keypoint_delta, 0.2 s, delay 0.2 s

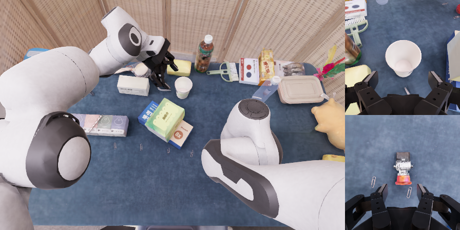R 206 749 128, 3 98 -17, -98 0 -21, 52. L 11 719 441, 60 76 -23, -36 0 -93, 85. Camera 819, 2 93 36, 100 -2 0

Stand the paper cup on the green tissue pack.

R501500500503500501494500499 L521525492501500505498500496
